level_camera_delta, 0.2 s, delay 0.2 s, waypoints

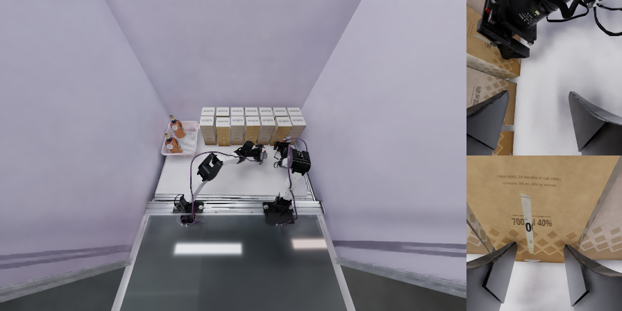R 401 891 679, -1 7 100, 100 -1 1, 59. L 246 847 547, 95 26 17, -1 56 -83, 75. Camera 956, 1 85 53, 100 -1 0

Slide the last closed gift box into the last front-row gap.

R494509466496500501501 L500505500500500501501
